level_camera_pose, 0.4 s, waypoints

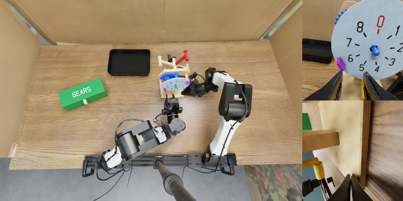R 183 870 347, -81 58 -4, 58 81 4, 0. L 89 757 285, -9 1 100, 99 -8 9, 29. Camera 893, -1 94 33, 100 1 0
R546717337419558496558581504000 L522689321491501600599492509029

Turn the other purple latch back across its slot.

R546724333424564490564577502000 L519690322493501600593463507030
